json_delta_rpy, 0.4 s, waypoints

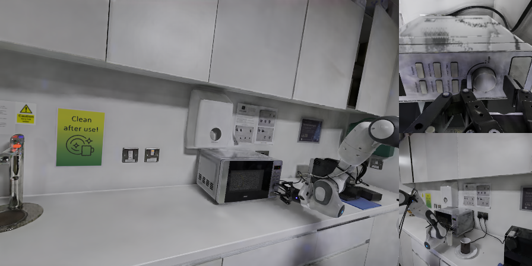R 631 -55 85, 99 11 -5, -5 0 -100, 44. Camera -121 960 484, 86 -49 -10, -48 -87 12

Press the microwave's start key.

{"arm": {"position": {"x": -8.5, "y": 1.1, "z": 2.9}, "rotation": {"roll": 0.3, "pitch": -0.7, "yaw": -0.1}}}
